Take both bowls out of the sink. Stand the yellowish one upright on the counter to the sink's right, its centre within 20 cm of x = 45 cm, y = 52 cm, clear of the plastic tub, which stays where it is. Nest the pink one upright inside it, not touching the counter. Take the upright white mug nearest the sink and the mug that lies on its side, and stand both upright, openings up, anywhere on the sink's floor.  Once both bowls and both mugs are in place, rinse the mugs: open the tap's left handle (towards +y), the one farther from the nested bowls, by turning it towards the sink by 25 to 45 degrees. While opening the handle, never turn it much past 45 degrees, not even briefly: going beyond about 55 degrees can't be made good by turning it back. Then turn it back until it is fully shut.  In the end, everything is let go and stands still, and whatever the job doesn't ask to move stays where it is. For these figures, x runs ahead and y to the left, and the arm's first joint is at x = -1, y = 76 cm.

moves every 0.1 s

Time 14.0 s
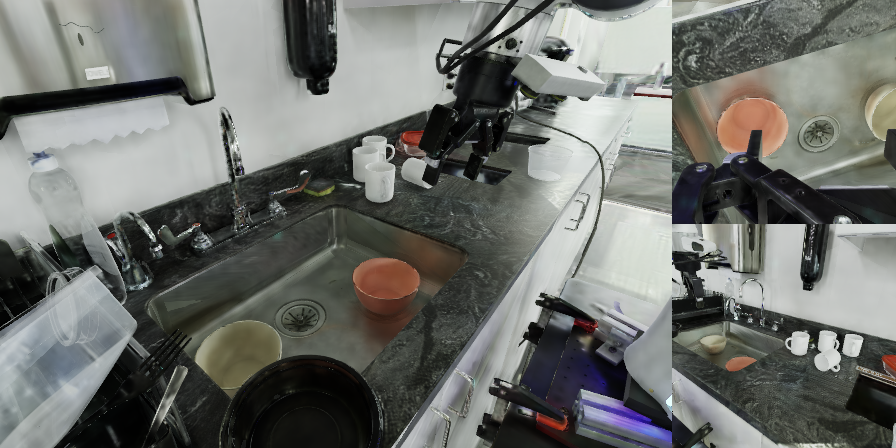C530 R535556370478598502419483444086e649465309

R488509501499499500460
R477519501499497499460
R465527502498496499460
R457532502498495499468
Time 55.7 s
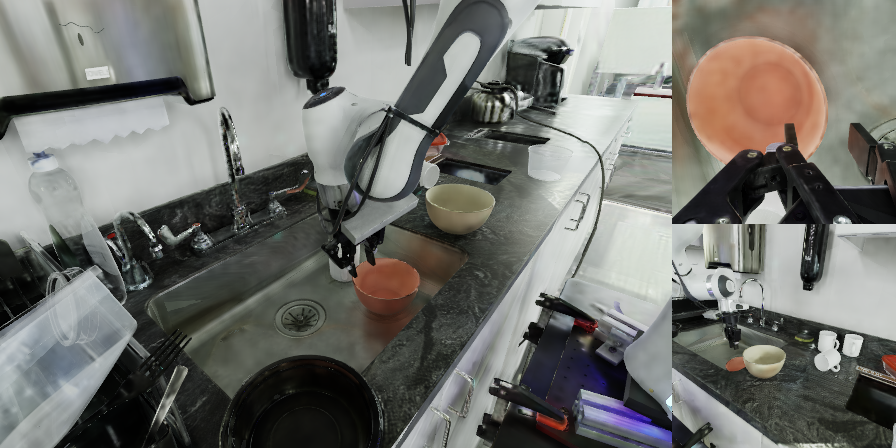C530 R506613397517598512419521446042e575469354

R498531502
R497531503
R496528504
R495525505
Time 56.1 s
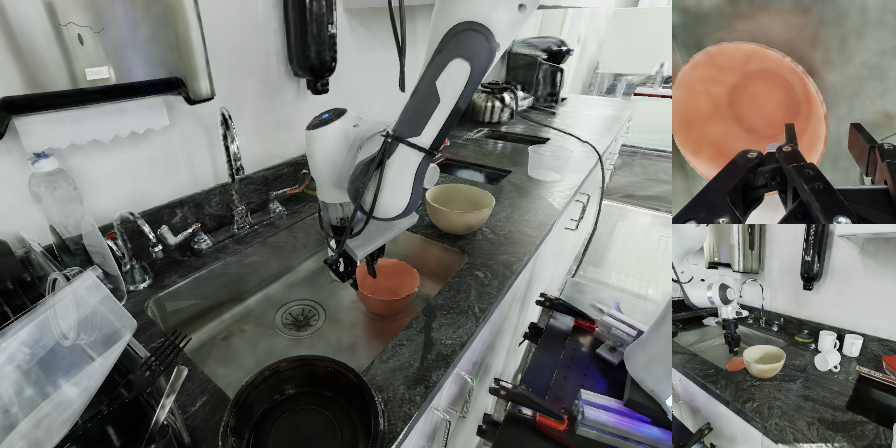C530 R506620397517598511419520445042e571472355

R495520505
R494517505
R494515506
R495515506
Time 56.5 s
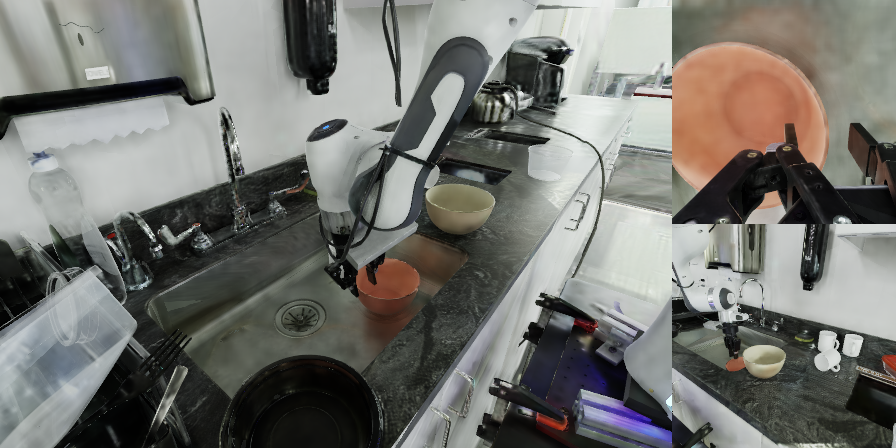C530 R506624397517598511419520445042e569474356

R495515506
R495515505
R495514505
R495511505
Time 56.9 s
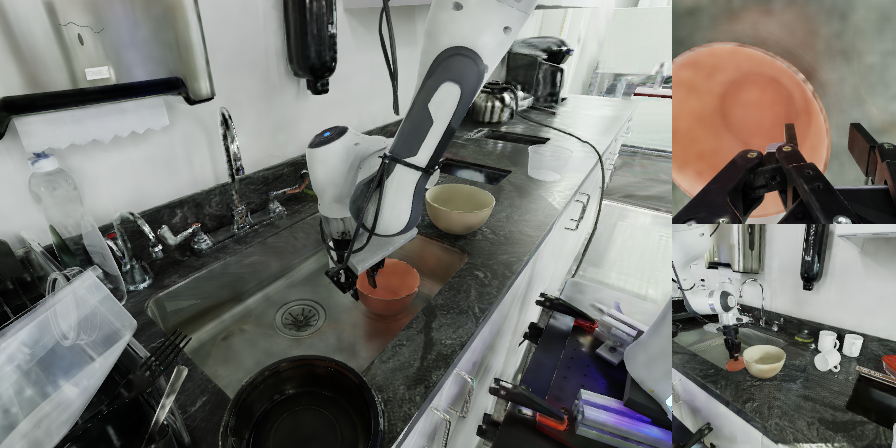C530 R507627397517598511419520445042e567476357

R495508505
R495506505
R495505505
R495505504
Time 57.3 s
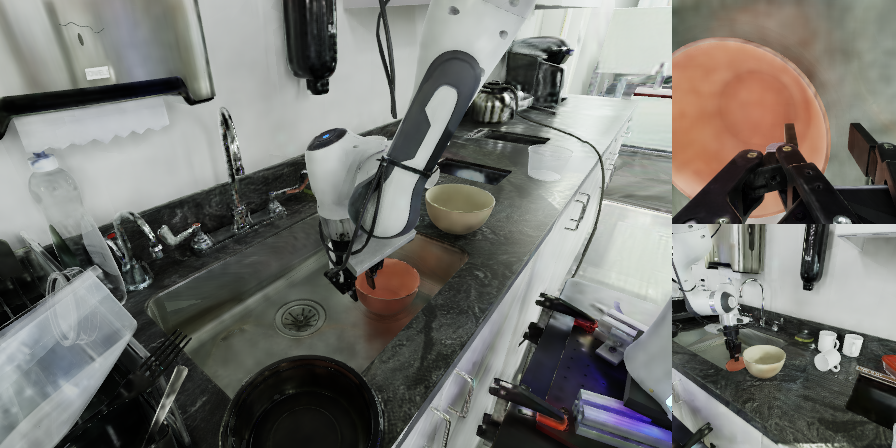C530 R506627398517598511419520446042e566477357

R497504502
R498503501
hold
hold
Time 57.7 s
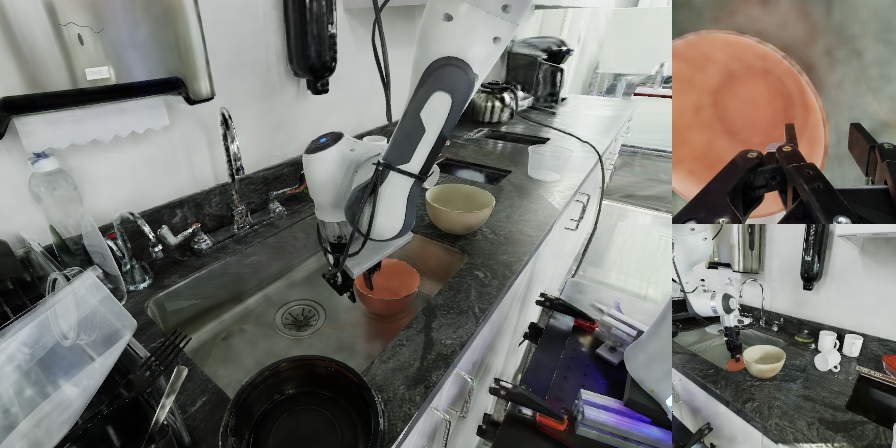C530 R505629398517598512418521446042e565478358

R501498499
R502498499
R502498499
R502498499
R502498499
R502498499
R502498499
R502498499500500500460
R502498499500500500460
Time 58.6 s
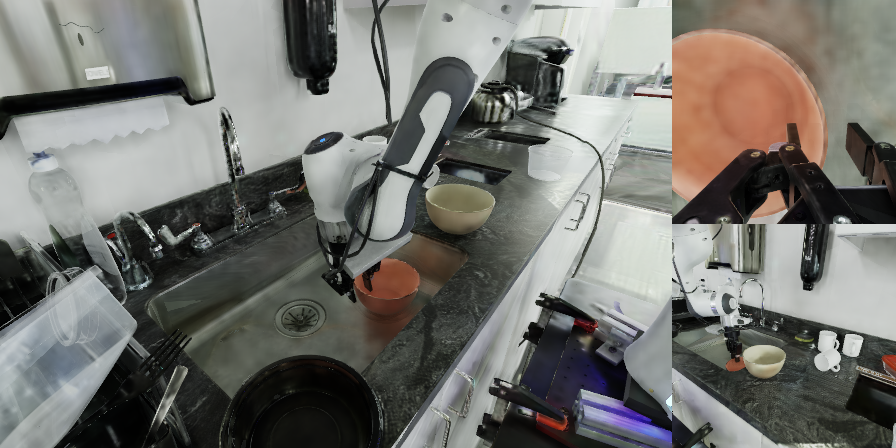C530 R505629398517598512418521446034e565478358

R502498499500500500461
R502498499500500500470
R502498499500500500479
R502498499500500500488
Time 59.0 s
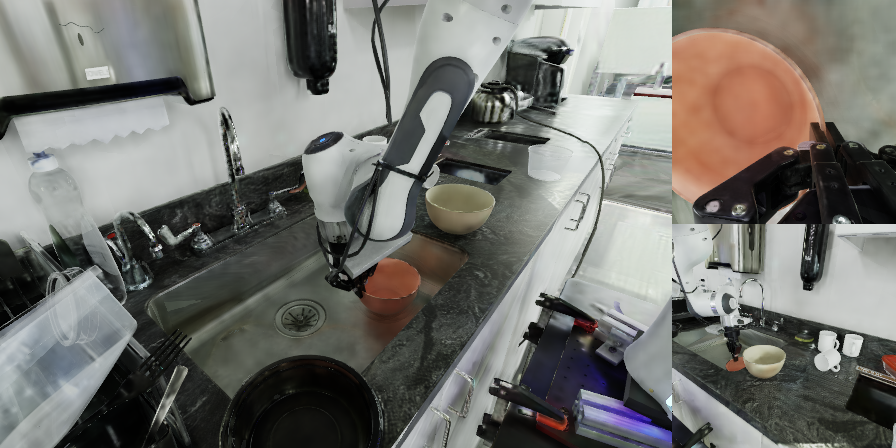C530 R505629398517598512418521446004e565478358

R502498499500500500495
R501498500500500500495
R500498500500500500495
hold
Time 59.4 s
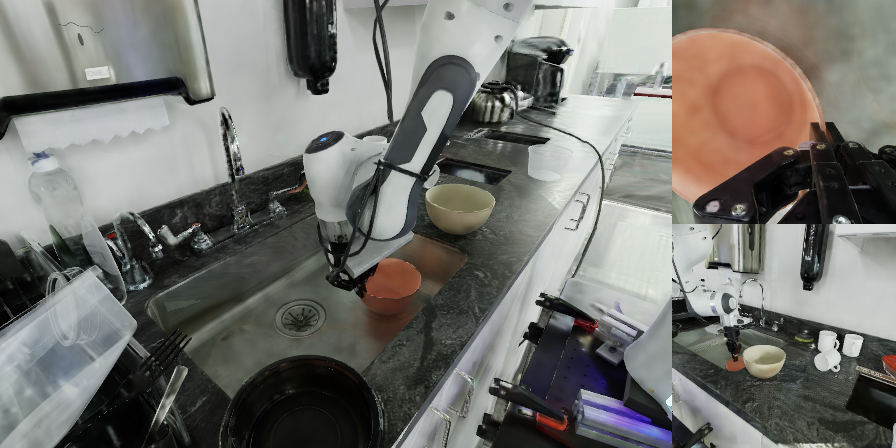C530 R505628398517598512418521446004e565478358

hold
hold
hold
R500484500
R500467500
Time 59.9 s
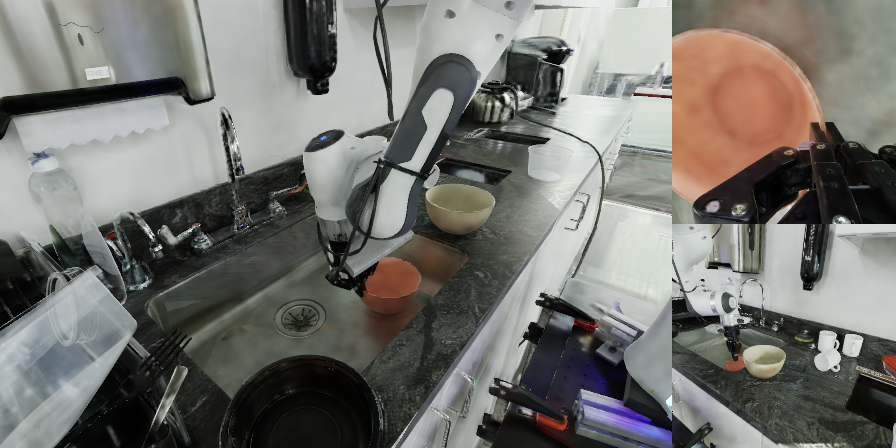C530 R505627398517598512418521446004e567476357

R501444500
R501427498
R502417496
R503415494
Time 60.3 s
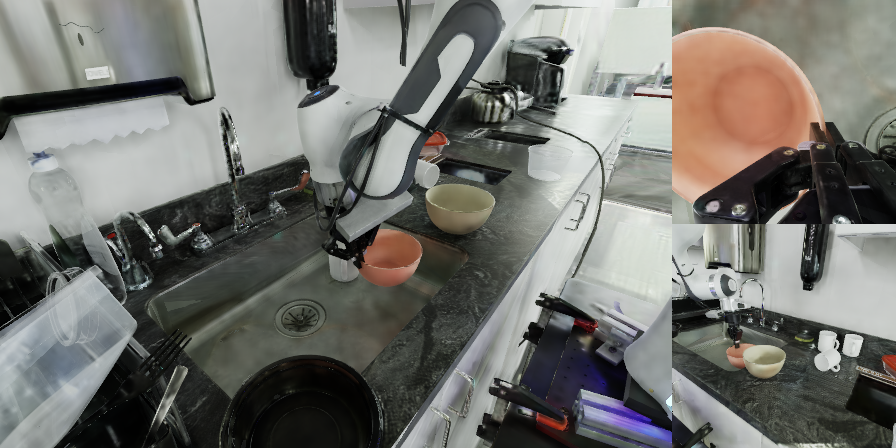C530 R504607400518597514418523448004e575469353

R504440492497498500495
R503467490496498500495
R502491489495498500495
R500504490495498500495
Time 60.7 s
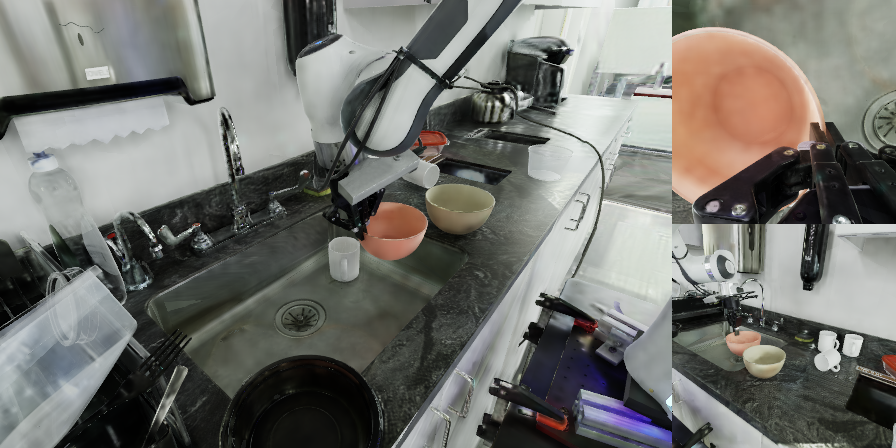C530 R506594400518597516418523448004e584463350

R498507491495498500495
R496506492495498500495
R495504495496498501495
R496503498
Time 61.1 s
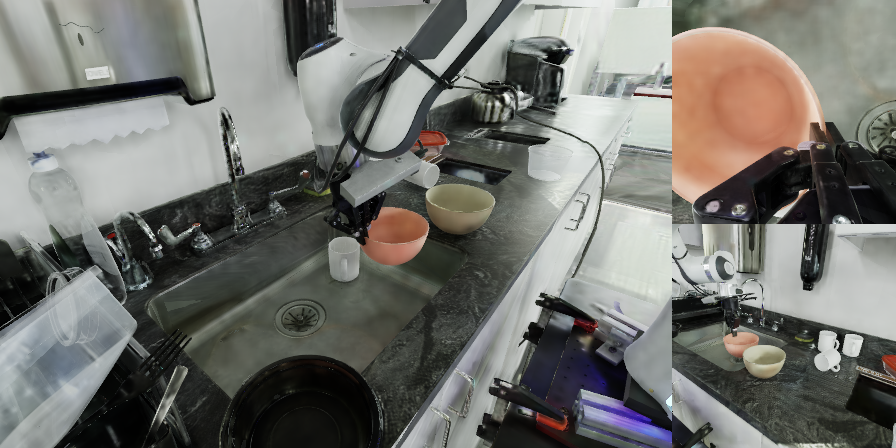C530 R506595398518598512418521446004e584463350

R497502501
R497502503
R497501504
R497501503
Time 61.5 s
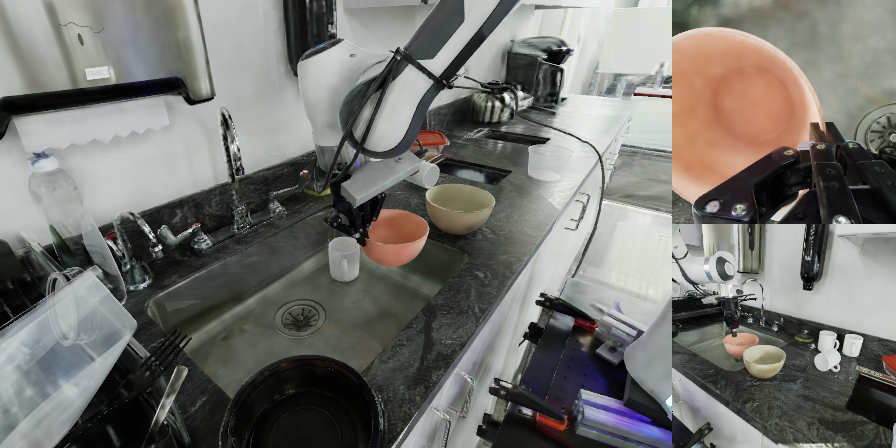C530 R506596397518598511419521445004e584463350

R496500503
R497500501
R497500501
hold
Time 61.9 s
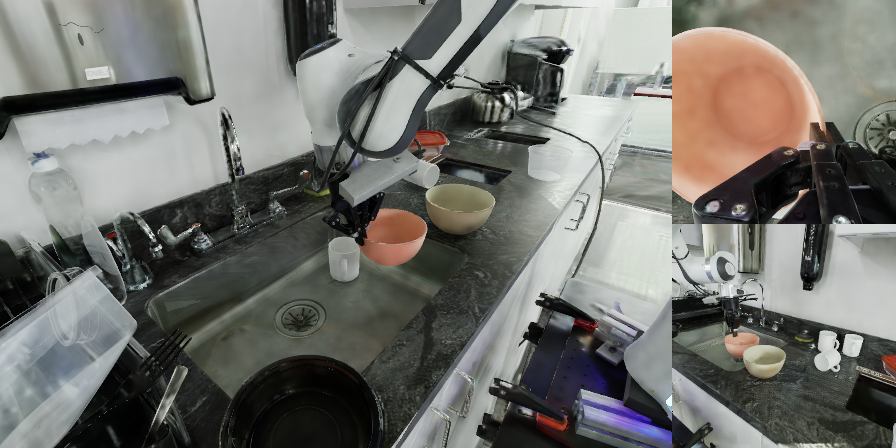C530 R505596398517598511419521446004e583464350

hold
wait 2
R503481502
R506461503
R511438505
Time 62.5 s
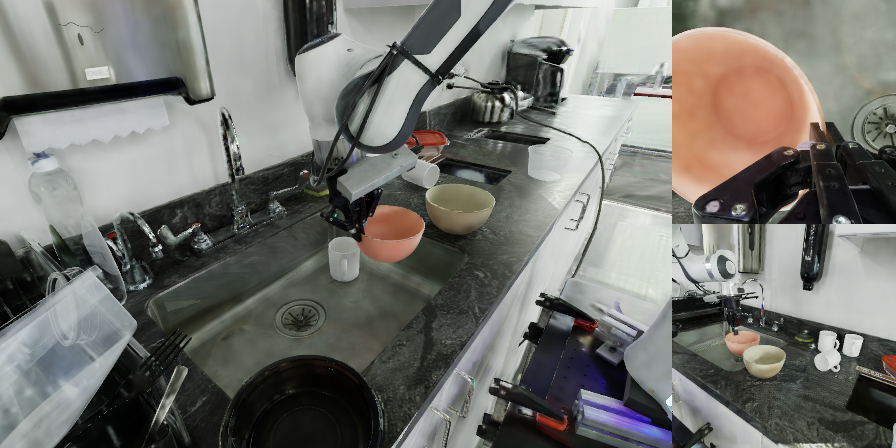C530 R504592399516598512418520446004e585463350

R518420504
R526412505
R524434502
R528437503
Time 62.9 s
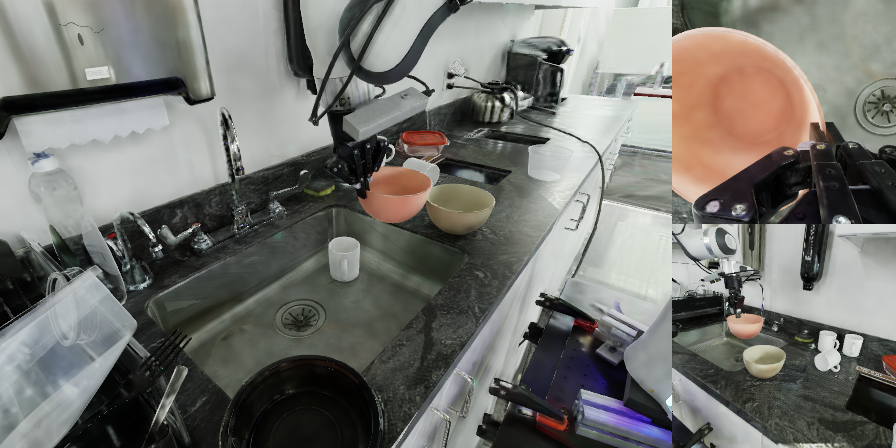C530 R507571402515598513418519446004e596458346

R541448510
R553451518
R559464523
R561477523
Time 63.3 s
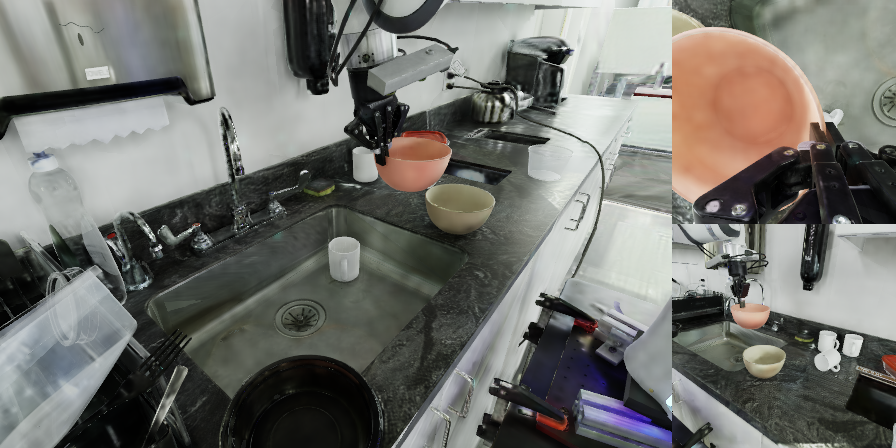C530 R517558409515598512418519446004e605456343

R561489519
R549496511
R547503511
R547508513
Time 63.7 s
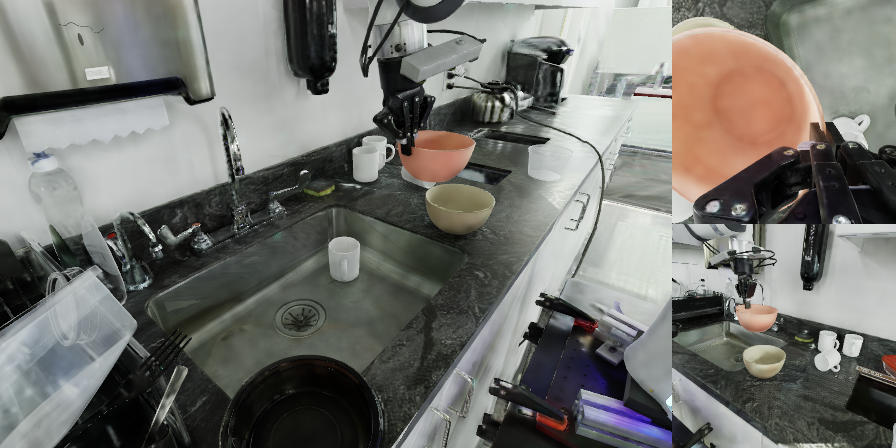C530 R530557414516598510418519446004e612455341

R550512517502499498495
R542511515503499499495
R536519513503498499495
R530528510503498500495
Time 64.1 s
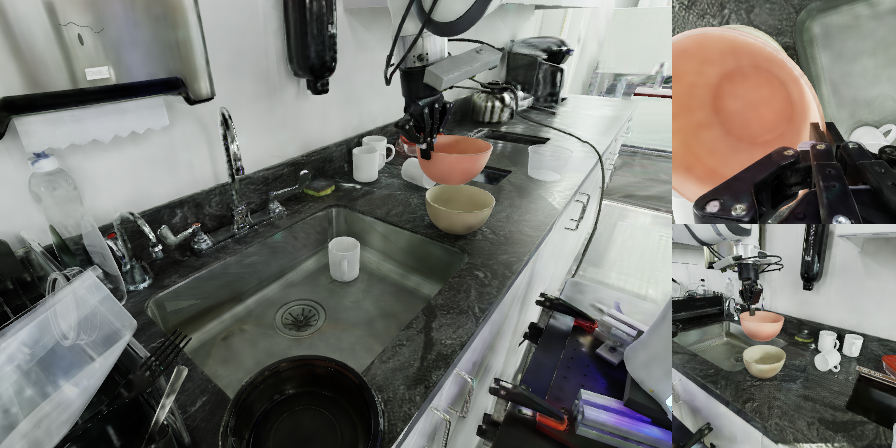C530 R539562419517598509418519447004e614455341

R529537510503498500495
R524531508503498499495
R520534506502498499495
R514534505502498499495
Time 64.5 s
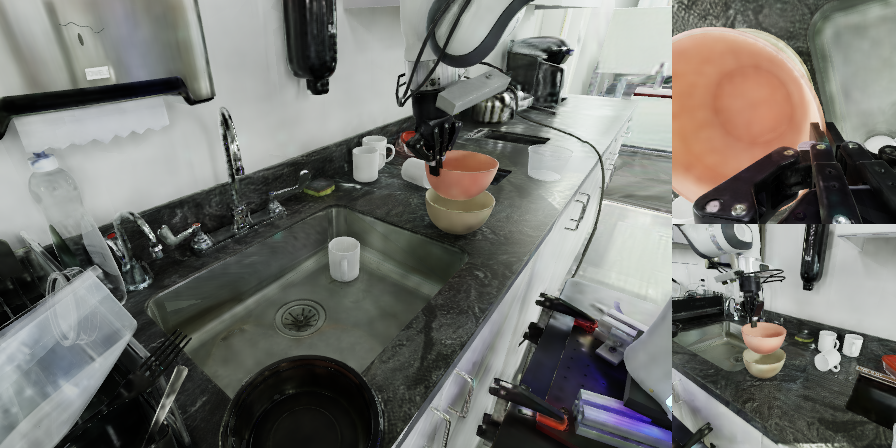C530 R545571421516598509418519446004e614455342

R511535505502498499495
R511533505502498498495
R509523505503499498495
R508518505503499498495
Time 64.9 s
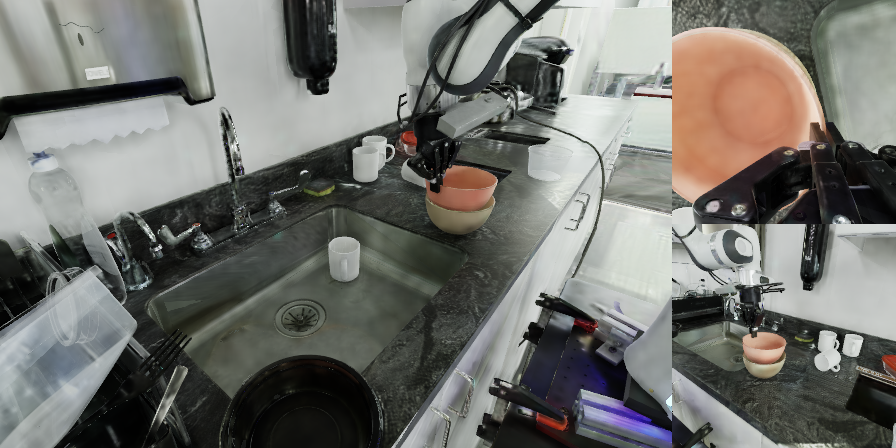C530 R546580421516598509418519446004e610455344

R507515504503499499496
R507514503
R507514503
R508513503
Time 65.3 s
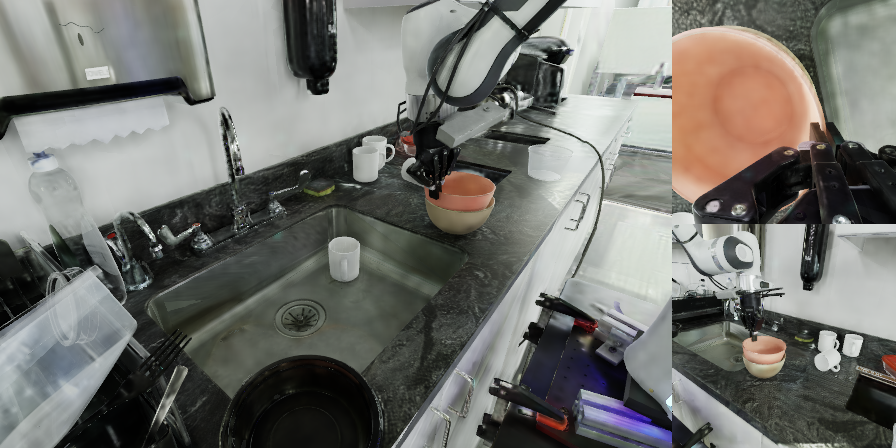C530 R546584421516598509419519445004e608456346

R507512503
R507512503
R507511502
R507509502
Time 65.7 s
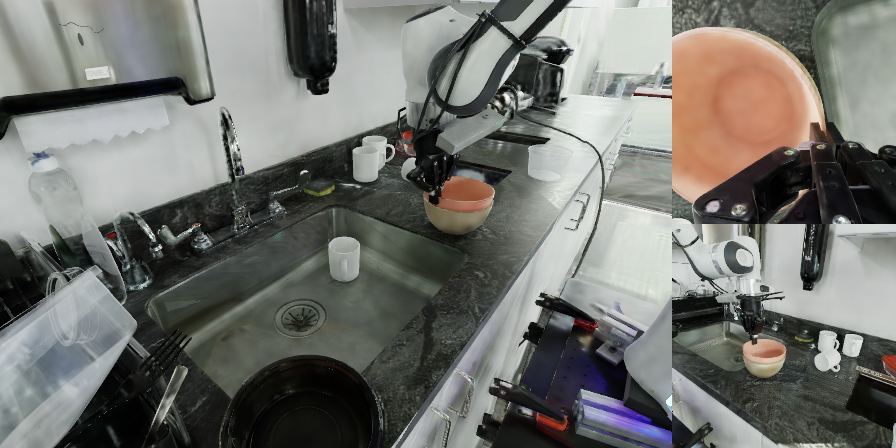C530 R546587422516598509419519445004e607456347

R507506502
R506503502
R506502502
R506501502
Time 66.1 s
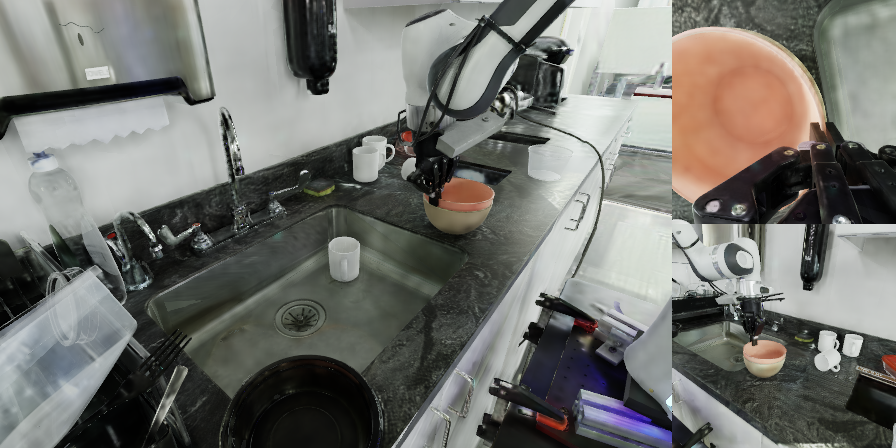C530 R546588422517598510419519445004e606456347

R506501501
R504500500
R502499499
R500498498
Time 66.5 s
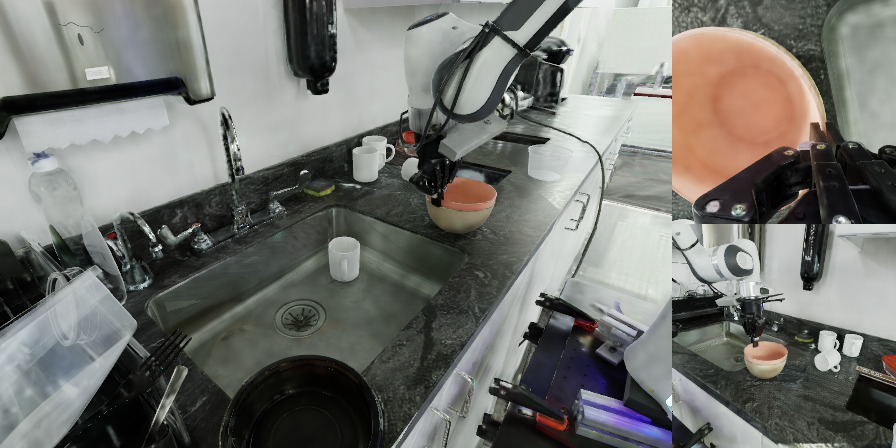C530 R548588423517598512419521446004e606456347

R499498498
R499498497
R500498498
R500498498
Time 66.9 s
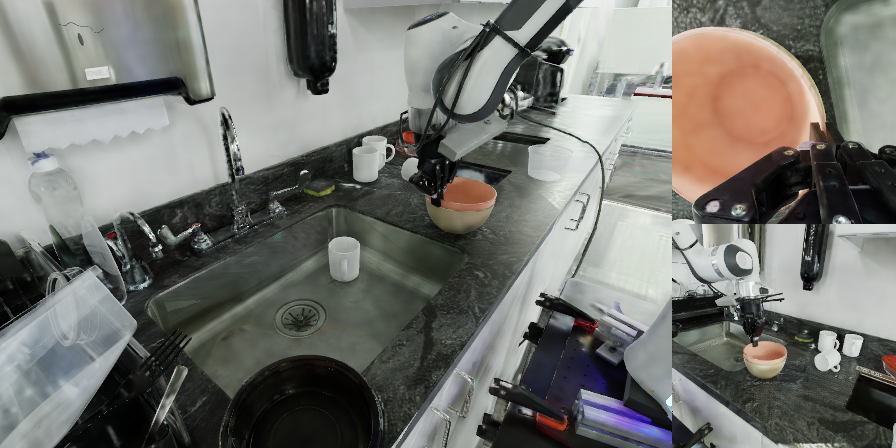C530 R547588422517598512419521446004e607456347

R500498499
hold
hold
hold
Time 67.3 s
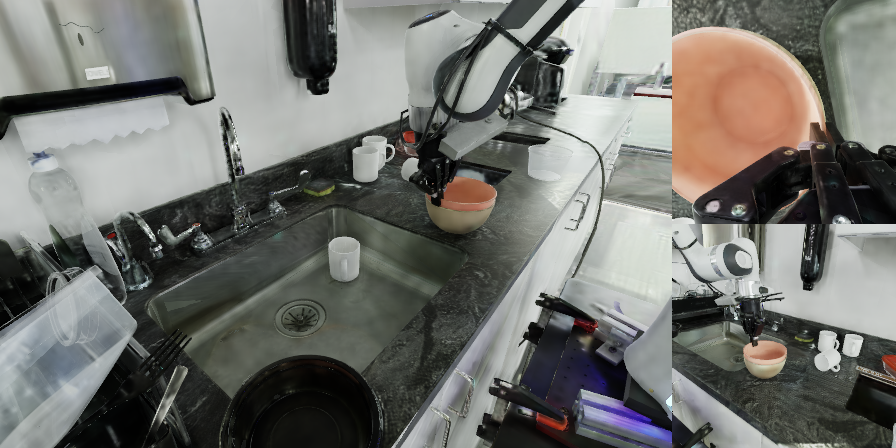C530 R547588422517598512419521446004e607456347

hold
hold
R501501500499500500538
R501501500499500500538
R500501500499500500536
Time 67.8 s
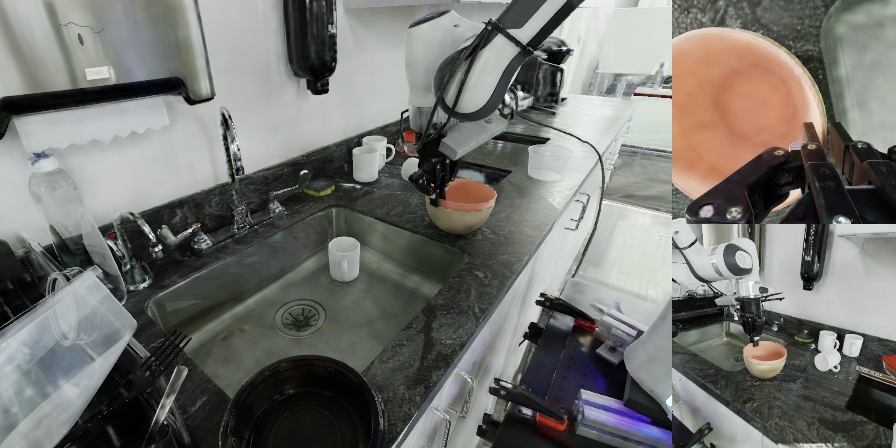C530 R548588422517598512419521446018e607456347

R500501499499500500527
R500501499499500500519
R500500499499500500510
hold
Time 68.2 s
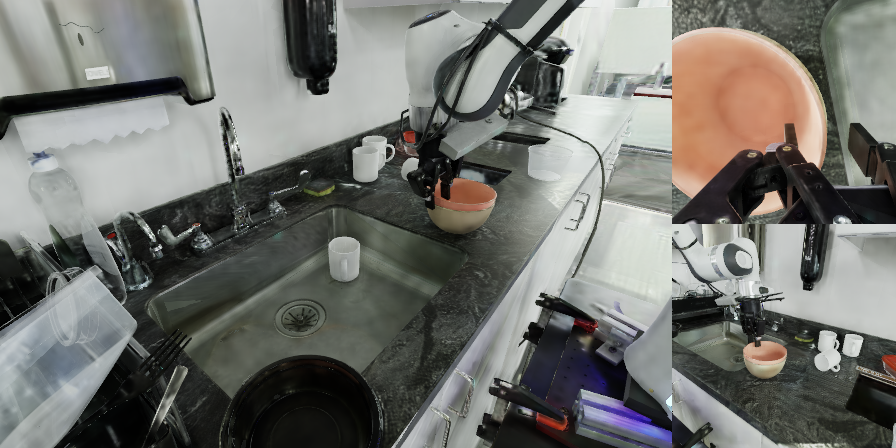C530 R548588422517598512419521446042e607456347

hold
hold
hold
hold
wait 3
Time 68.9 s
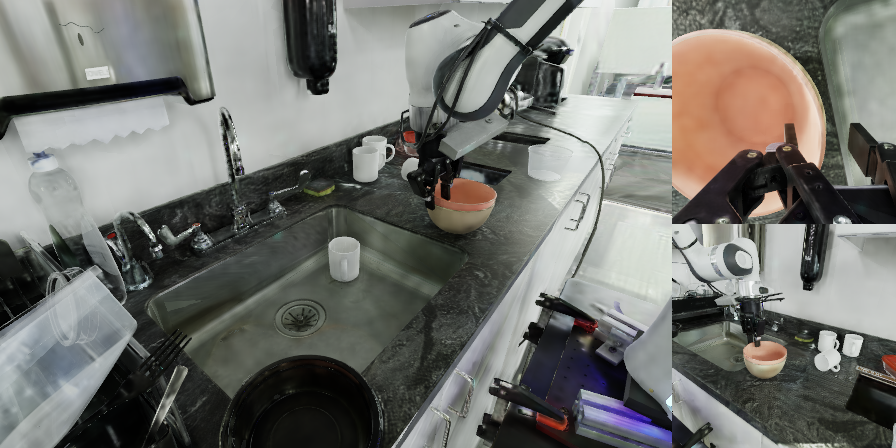C530 R548588422517598511418520446042e607456347

R497483499
R494467498
R494448510503499502500
R494435522505498505500
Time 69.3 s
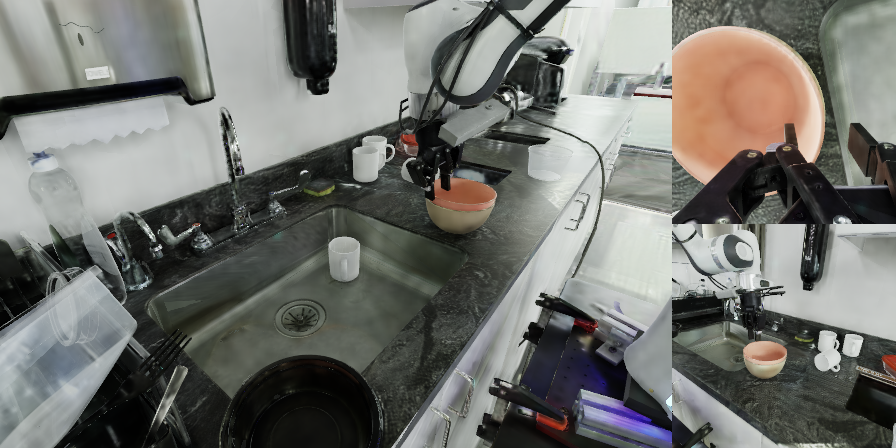C530 R546580423516598512419520446042e610455345

R498446534506498507500
R504463543506498508500
R509480549506498508500
R507493539505499505500
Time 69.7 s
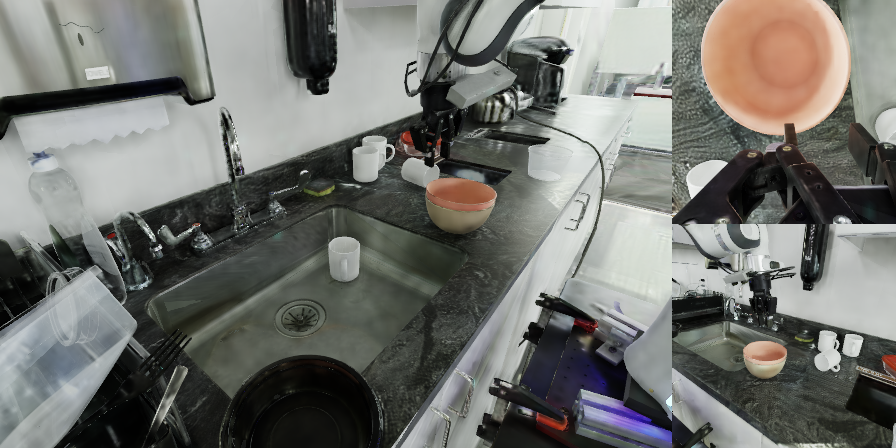C530 R548568433509598517418517445042e616455342

R503502542505499506500
R499508545506498507500
R499512553507498508500
R499512546506499506500
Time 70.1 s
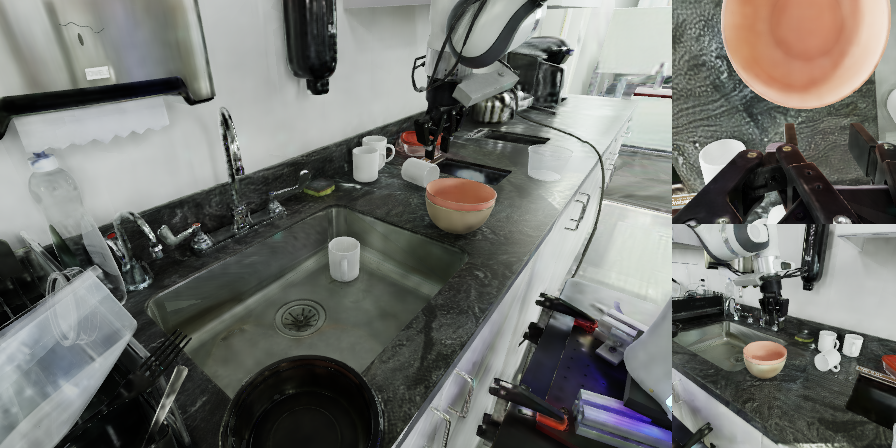C530 R550568443502598521418513444042e615455344

R500514548506499505500
R499514551506498505500
R499515556507498506500
R500513548506498505500
